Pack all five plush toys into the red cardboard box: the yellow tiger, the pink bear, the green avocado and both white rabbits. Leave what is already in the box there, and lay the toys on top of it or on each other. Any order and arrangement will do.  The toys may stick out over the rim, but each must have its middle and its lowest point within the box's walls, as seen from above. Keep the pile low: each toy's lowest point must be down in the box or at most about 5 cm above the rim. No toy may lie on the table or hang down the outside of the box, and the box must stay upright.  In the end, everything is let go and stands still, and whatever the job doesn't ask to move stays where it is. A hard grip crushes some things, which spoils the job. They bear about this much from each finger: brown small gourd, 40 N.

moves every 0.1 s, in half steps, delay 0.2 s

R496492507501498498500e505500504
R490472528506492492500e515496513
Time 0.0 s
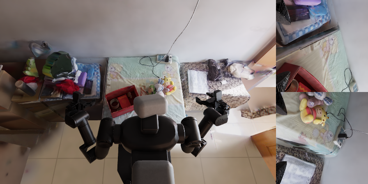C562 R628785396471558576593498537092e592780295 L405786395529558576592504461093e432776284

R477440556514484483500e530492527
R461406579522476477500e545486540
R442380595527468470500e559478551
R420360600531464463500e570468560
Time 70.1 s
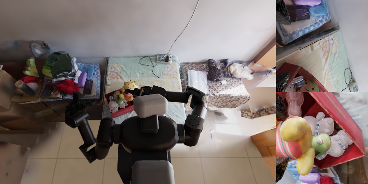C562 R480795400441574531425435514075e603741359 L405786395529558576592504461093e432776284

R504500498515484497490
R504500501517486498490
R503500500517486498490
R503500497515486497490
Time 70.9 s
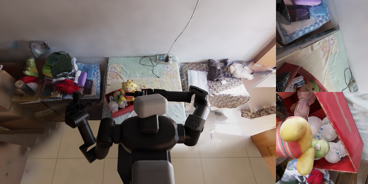C562 R481796400435568535425437482075e607737359 L405786395529558576592504461093e432776284

R501508496515486497490
R498510496517484498490
R500512497517486498490
R501512498515486497490
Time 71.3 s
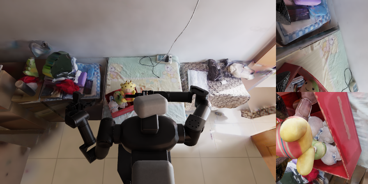C562 R481797399431564535427440467075e608736359 L405786395529558576592504461093e432776284

R497518495518482497490
R497524497523482498490
R497522495515486497490
R494520492504494498490
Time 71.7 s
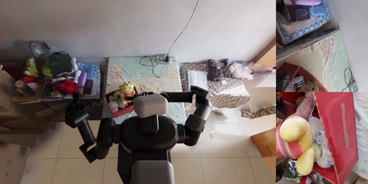C562 R480799398428560535431447450075e608736359 L405786395529558576592504461093e432776284

R489520494
R493516496
R497512497
R497504500502500501519
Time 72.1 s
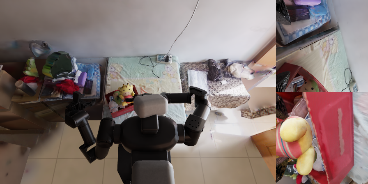C562 R479804397427559535433450445075e607737359 L405786395529558576592504461093e432776284

R497500500500500500519
R497500500500500500516
R497500500500500500508
R507490498
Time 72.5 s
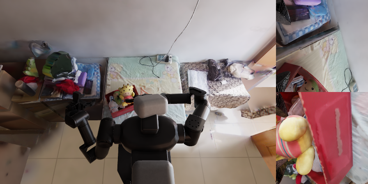C562 R479805397427559535433450445087e607738359 L405786395529558576592504461093e432776284

R514482493
R516476493
R516476493
R516476493
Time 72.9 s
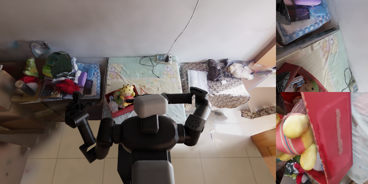C562 R480803396427559535433450445093e608737358 L405786395529558576592504461093e432776284

R518476491
R518474491
R516476493
R516476493
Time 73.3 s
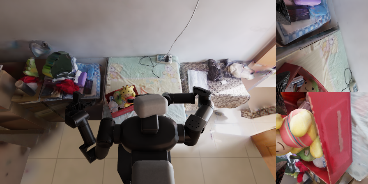C562 R484798394427559535433450445093e613734357 L405786395529558576592504461093e432776284

R515480492
R508488496
R501496498
hold
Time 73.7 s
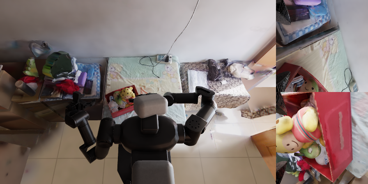C562 R487794393427559535433450445093e616732356 L405786395529558576592504461093e432776284

hold
R502496504e497496503
R503486518498502493500e491484514
R503470537494506485500e481466526
R500446547494506482500e472450537
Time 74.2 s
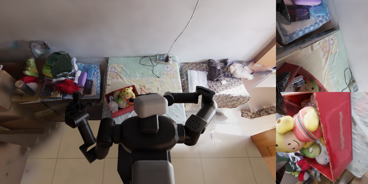C562 R487793394428560535432450446093e616730357 L405786395529558576592504461093e432776284

R499428546494504482500e469438537
R496414536494504482500e468432536
R494406523496500483500e467430530
R492410509497496485500e470434524
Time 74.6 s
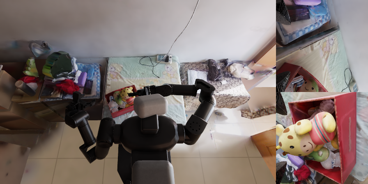C562 R488784400438572533424456452093e611721363 L405786395529558576592504461093e432776284

R495426503499498489500e476446516
R494452498499498494500e485466508
R498480499e495486503
R500496503
